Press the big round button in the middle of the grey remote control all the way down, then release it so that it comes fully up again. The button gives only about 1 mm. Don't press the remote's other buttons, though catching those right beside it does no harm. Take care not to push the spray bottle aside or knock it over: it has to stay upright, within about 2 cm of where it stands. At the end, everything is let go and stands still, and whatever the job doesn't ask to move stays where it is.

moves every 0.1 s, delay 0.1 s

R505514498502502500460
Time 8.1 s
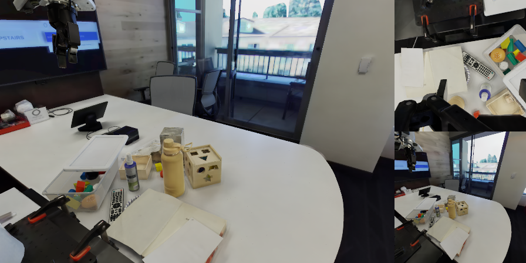C526 R401522415501594466424523560087e375447322

R509528496503504500460
R513541494505505500460
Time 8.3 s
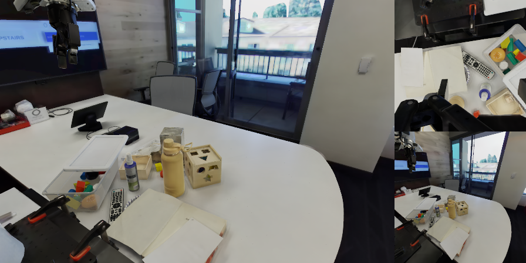C526 R401524415501594467424522561076e375447322

R511535493504505500460
R510536491505506500460
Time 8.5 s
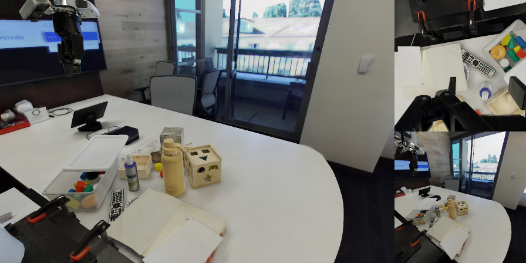C526 R404531415500595468425521563058e376447322

R510537491506507500460
R510542490507508499460
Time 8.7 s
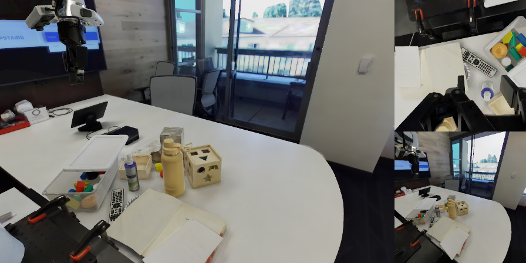C526 R406536415500595470426520564040e376447322

R507532490506507500460
R506533489506507500469
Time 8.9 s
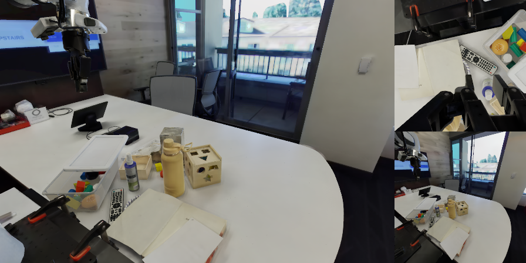C526 R408543414499596471428519567021e376447322

R506535490506507500478
R507540490507508499487
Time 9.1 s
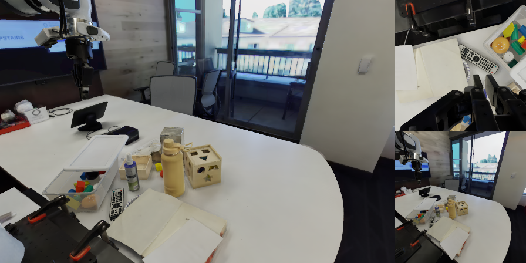C526 R409547414499596473429518568003e376447321

R504531491506507500500
R504533491506507500500
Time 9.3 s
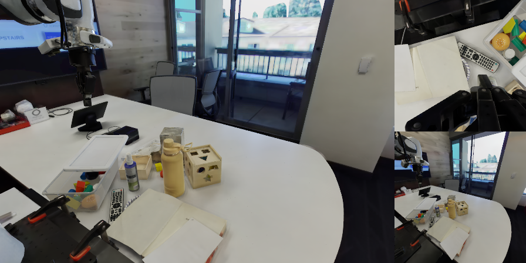C526 R410554412498597476431517571000e376447321

R505535493506508500500
R506541493507508500500
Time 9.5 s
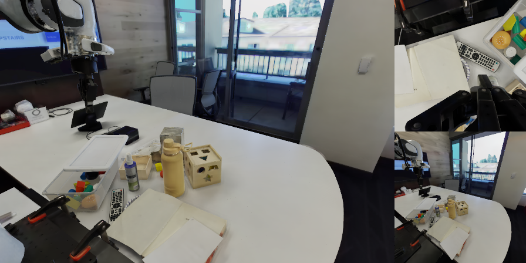C526 R411558412498598478433515573000e376447321

R504533493505507500500
R504535494505507500500
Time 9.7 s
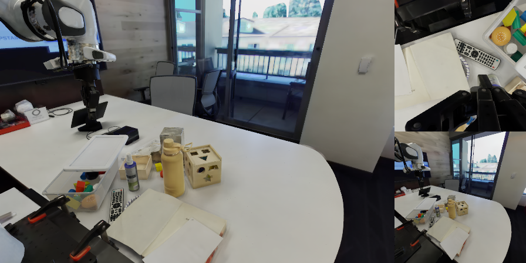C526 R412564411498598481435513575000e376447322

R504538496506508500500
R505544497506509500500
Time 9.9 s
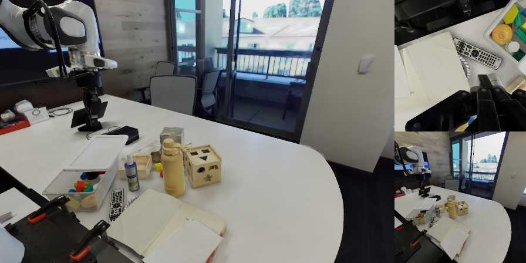C526 R413569411498599483437512576000e377447323

R504535496504507501500
R504537496504507501500
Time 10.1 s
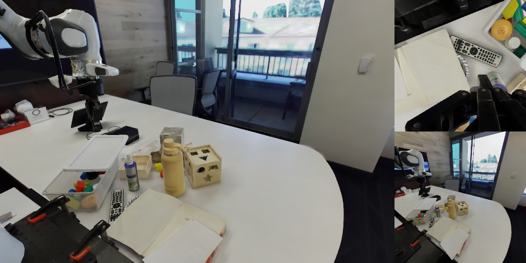C526 R414576410498599485439510578000e378447325

R504539498505508501500
R504545498506508500500
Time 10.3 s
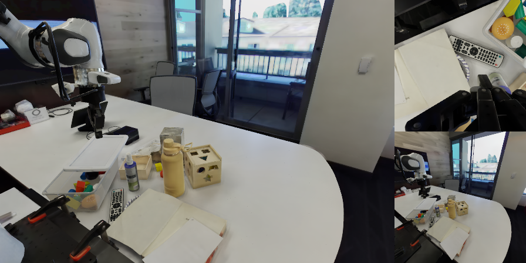C526 R414581410497599488441508580000e380447327

R502535497504507501500
R502537496504507501500
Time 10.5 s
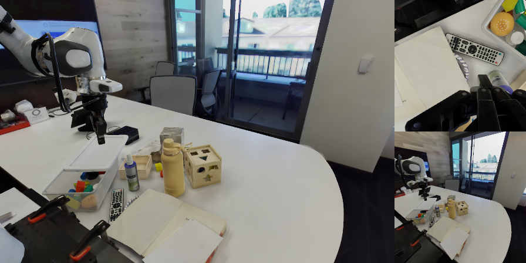C526 R415587410497599490443507582000e382447330

R503539498505508500500
R503544498506508500500
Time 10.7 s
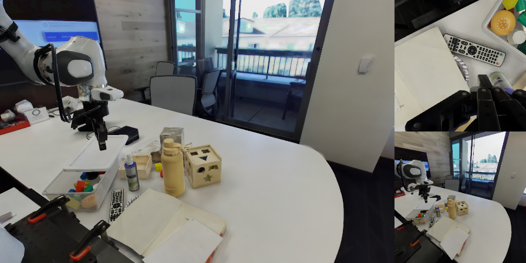C526 R415592410497600492445505583000e385447334

R502536497504507500500
R502538497503507500500
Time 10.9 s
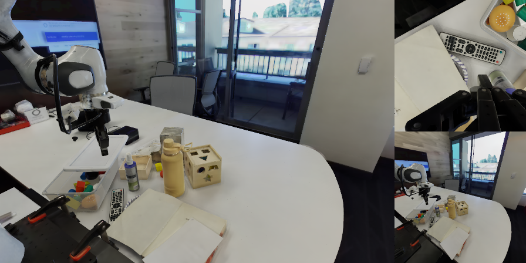C526 R415598409497600495447502585000e388448338

R503540498504507500500
R504545499505507499500
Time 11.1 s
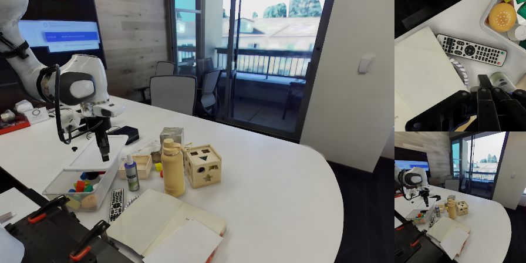C526 R415603410496600498450500587000e391450342

R504537497503505499500
R503539497501504500500
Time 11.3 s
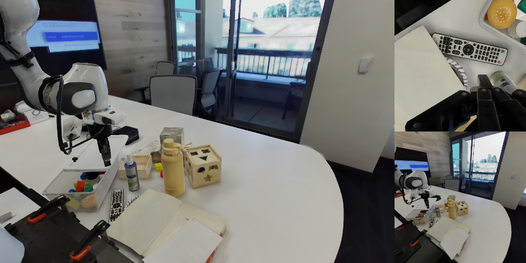C526 R416610409497600500452498588000e395452347

R502541498501503500500
R502546501
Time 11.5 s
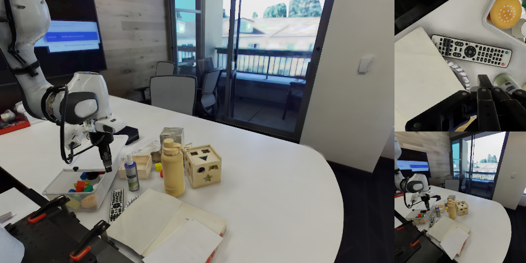C526 R416615408496600501453498588000e399454352

R501537502
R500540504
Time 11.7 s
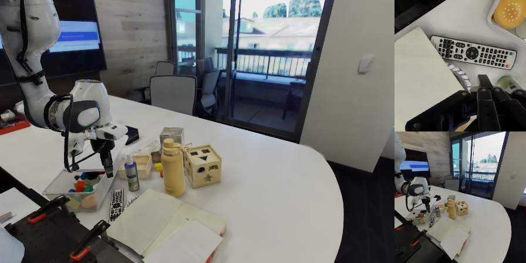C526 R416621408496600501454497589000e402457357

R500543506
R501545506
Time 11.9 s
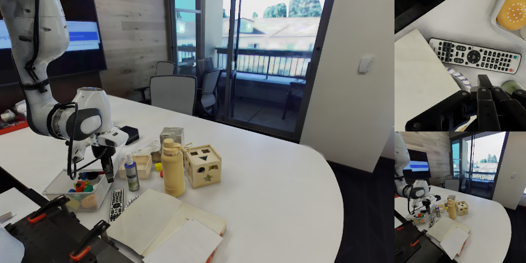C526 R416626408496600501454497589000e405461362

R501539505
R501536504
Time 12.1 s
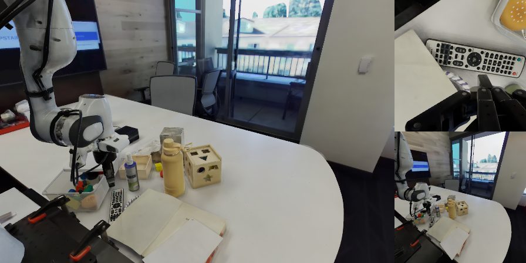C526 R415632408496600501454497589000e406466367

R502531504
R502527504
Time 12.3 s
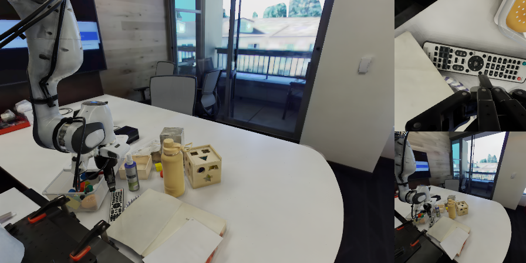C526 R415636408496600501454497589000e408469372

R502524504
R502520504
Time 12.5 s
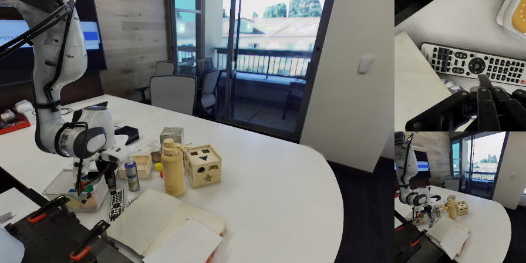C526 R415640408496600501454497589000e409473375

R502516504
R502514503
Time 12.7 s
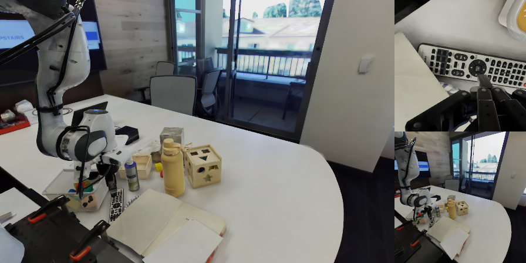C526 R415643408496600501454497589000e409475377

R502512503
R502512502
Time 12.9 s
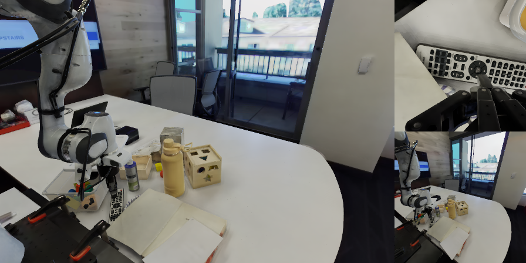C526 R415644409496600501454497589000e410476378

R502512502
R502509502
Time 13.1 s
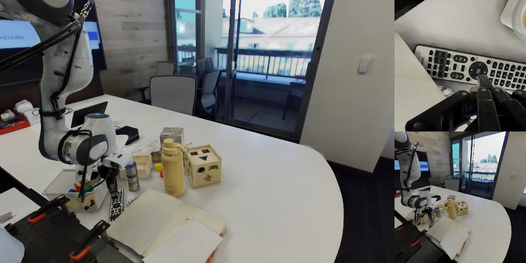C526 R415646409496600501454497589000e410478379

R502506502
R502503502
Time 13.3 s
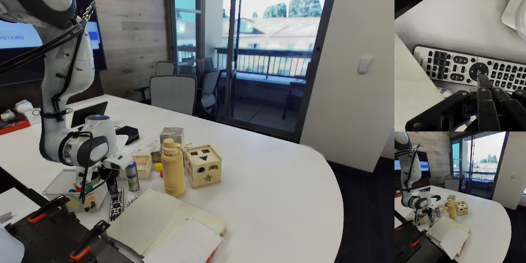C526 R415647409496600501454497589000e410479380

R502501502
hold
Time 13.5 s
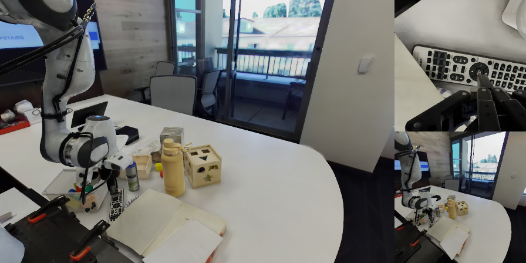C526 R416647409496600501454497589000e410479380

hold
hold
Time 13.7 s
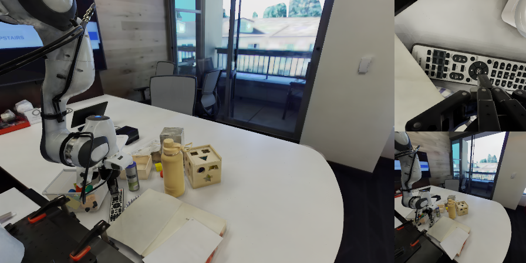C526 R416647409496600501454498589000e410479380

hold
hold
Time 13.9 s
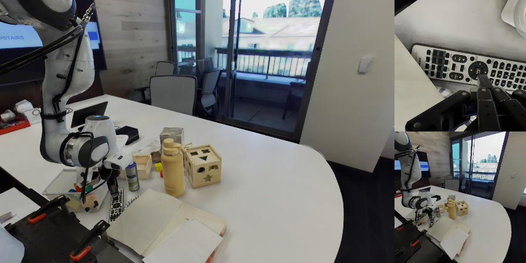C526 R416647409497600501455498589000e410479380

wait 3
R499503500
R498506501
R498509502
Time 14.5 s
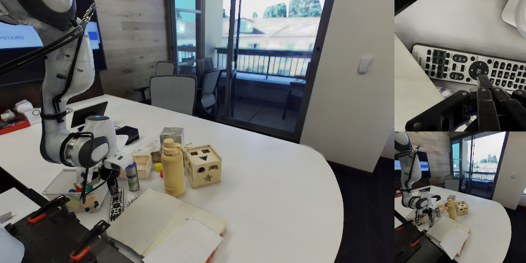C526 R416647409497600501455498589000e410480381

R497510503
R497509503
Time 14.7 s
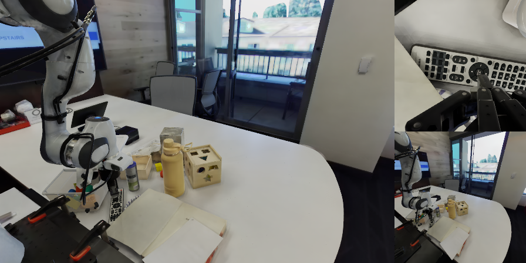C526 R415649409496600501454497589000e410481382

R498509502
R499510502
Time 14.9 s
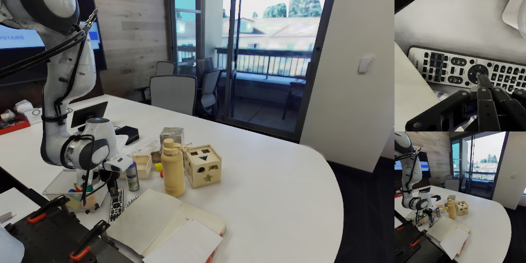C526 R415650410496600501454497589000e410482382

R500510501
R500511501
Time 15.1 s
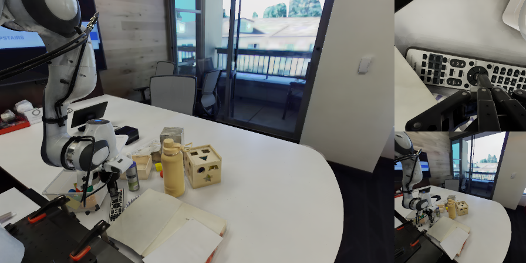C526 R415651410496600501454497589000e410483383

R500511501
R500511501
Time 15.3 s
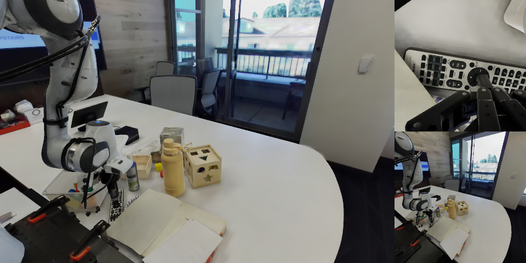C526 R415653410496600501454497589000e410485384

R500511501
R500511501
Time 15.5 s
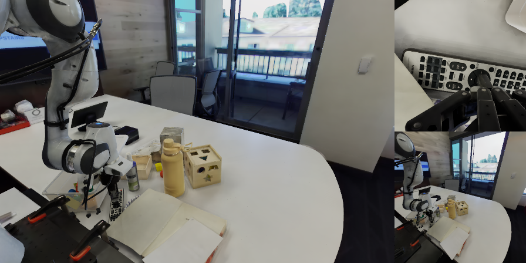C526 R414654410496600501454497589000e411486385

R500512501
R500512501
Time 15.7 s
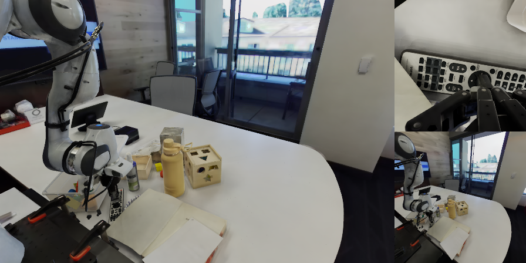C526 R414655410496600501454497589000e411487385

R500500500
hold
R500499500
R500498499
R500497499
R500496499
R500496499
R500472499
R501447498
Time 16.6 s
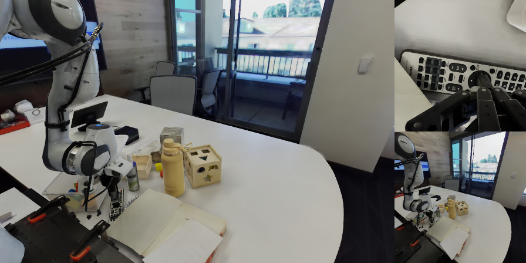C526 R415654410496600502454497589000e410486385

R501424497500500500540
R500407492499500501540
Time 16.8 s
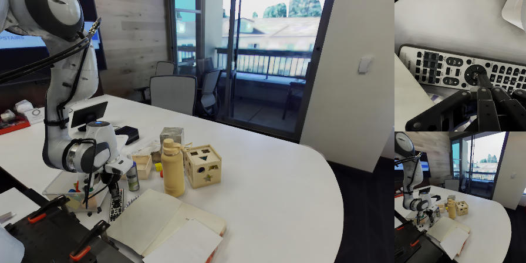C526 R416648412497600503454496589001e409480381

R498424488498500501540
R498422484498500501540
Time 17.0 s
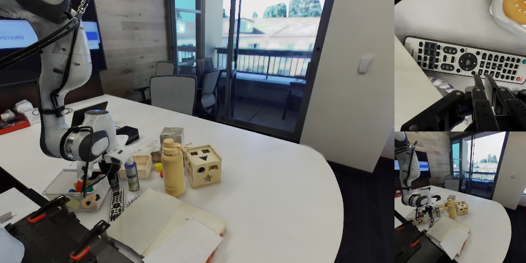C526 R416637414497600504455495589019e407472374

R498421481497499501540
R496439483497499501540
